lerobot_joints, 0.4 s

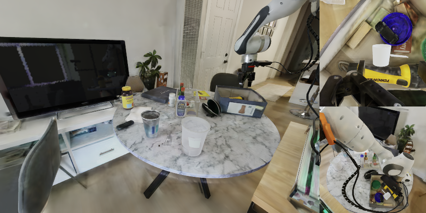R joints -29 32 -14 -106 6 129 -31, 433 -410 157, -17 6 -98, 27 96 1, 82. Camera 146 637 430, 69 -58 -43, -64 -77 0
{"j1.pos": -28.6, "j2.pos": 32.5, "j3.pos": -14.5, "j4.pos": -105.9, "j5.pos": 6.4, "j6.pos": 128.6, "j7.pos": -30.8, "grip.pos": 94}

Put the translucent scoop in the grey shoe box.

{"j1.pos": -27.8, "j2.pos": 28.5, "j3.pos": -15.6, "j4.pos": -106.5, "j5.pos": 4.1, "j6.pos": 124.3, "j7.pos": -30.0, "grip.pos": 100}
